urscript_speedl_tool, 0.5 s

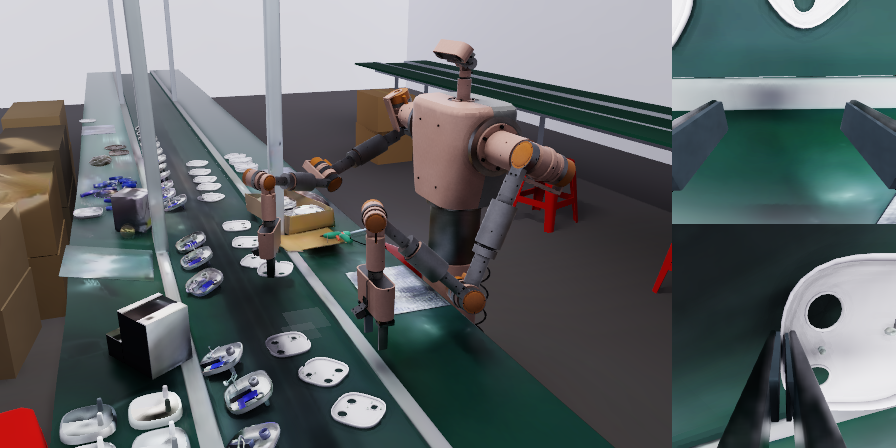R -200 802 1759, 0 100 0, 10 0 100, 2. L 95 766 1316, 2 100 0, -33 1 94, 78. Camera 843, 0 34 94, 100 0 0

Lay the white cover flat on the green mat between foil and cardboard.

speedl(in_tool([-0.104, 0.041, -0.007, 0.03, 0.01, -0.24]), a=5) # right
rq_move(255) # right
speedl(in_tool([0.000, 0.000, 0.000, 0.00, 0.00, 0.00]), a=5) # left
rq_move(0) # left
